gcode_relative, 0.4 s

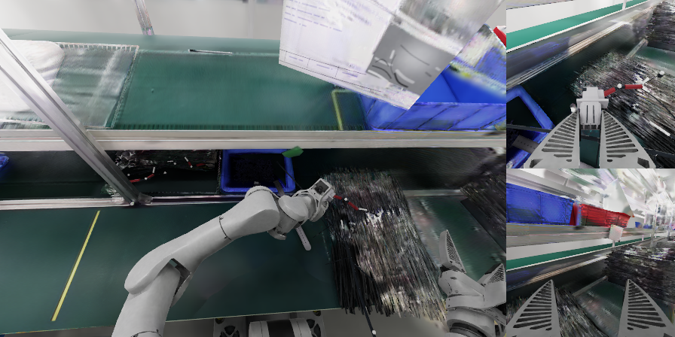R 254 -499 293, 70 -70 -14, -71 -70 0, 119. L 478 -160 190, 45 -60 -66, -80 -60 -1, 36. Camera 160 149 830, 58 -8 -81, -6 -100 6

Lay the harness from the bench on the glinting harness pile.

T1 G91 G1 X-0.2 Y-0.1 Z-0.6
T2 G91 G1 X-3.2 Y-58.5 Z-0.8 A0.0 B0.0 C-4.8 S0.0
